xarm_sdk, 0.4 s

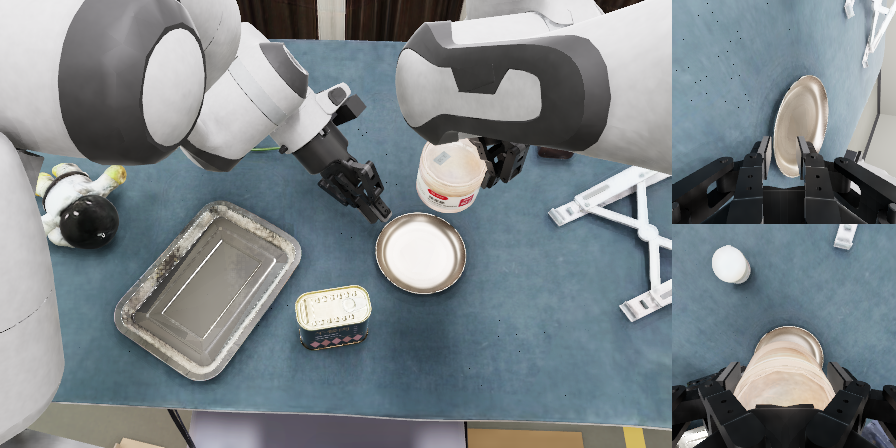R 464 -113 193, 1 0 -100, -68 -73 0, 78. L 462 -4 45, -38 -68 -62, -30 -55 78, 24. Camera 3 -3 811, 49 6 -87, 12 -99 0
right.set_servo_cartesian([464.1, -113.1, 193.4, -179.9, -0.4, -43.0])
right.set_gripper_position(777)
left.set_servo_cartesian([462.3, -4.4, 44.7, 128.6, 0.3, -28.6])
left.set_gripper_position(240)

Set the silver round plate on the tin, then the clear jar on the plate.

right.set_servo_cartesian([463.9, -113.0, 193.3, -179.9, -0.4, -43.0])
right.set_gripper_position(379)
left.set_servo_cartesian([452.2, -13.6, 28.8, 129.0, 0.3, -28.4])
left.set_gripper_position(239)
